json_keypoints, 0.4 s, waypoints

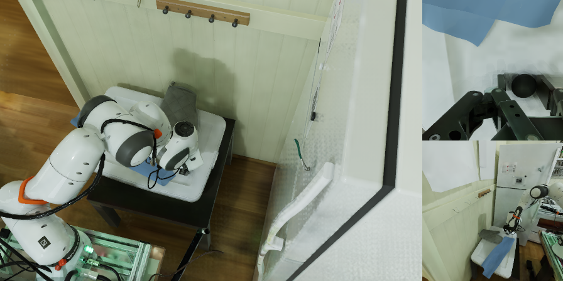R 276 450 151, 0 -1 -100, 9 100 -1, 40. Camera 534 -179 1757, -11 43 -90, 97 23 -1
{"arm": {"points": [276.1, 451.2, 270.5, 273.5, 420.7, 150.7, 278.7, 480.0, 150.3]}}

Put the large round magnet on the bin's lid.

{"arm": {"points": [276.4, 449.7, 273.3, 273.5, 419.0, 153.5, 278.5, 479.1, 153.1]}}
